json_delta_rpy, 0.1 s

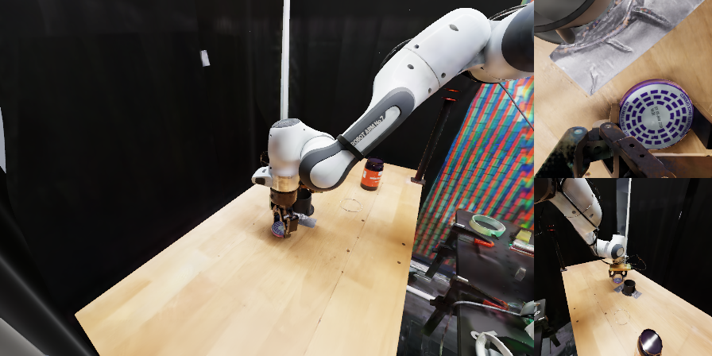R 653 246 7, 0 1 -100, -89 45 1, 67. Camera 365 680 498, 54 -67 -50, -78 -62 0

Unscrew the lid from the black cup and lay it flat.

{"arm": {"grip": 0.31}}
